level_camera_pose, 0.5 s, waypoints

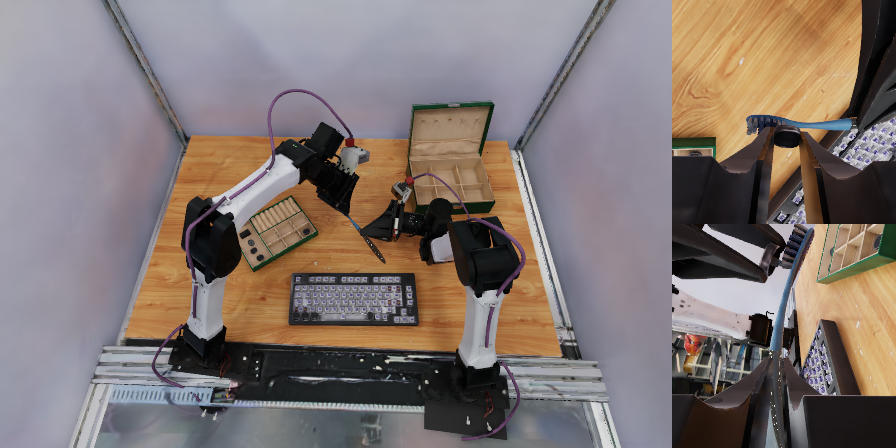R 55 832 475, -98 -2 18, 3 96 26, 9. L 2 804 529, 55 83 13, 62 -30 -73, 19. Camera 954, -2 86 51, 100 3 0
R514708369402498518503596526009 L501701382555583513562470427019

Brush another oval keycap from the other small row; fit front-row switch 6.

R514708369402498518503597526000 L499702384554583513547483413000
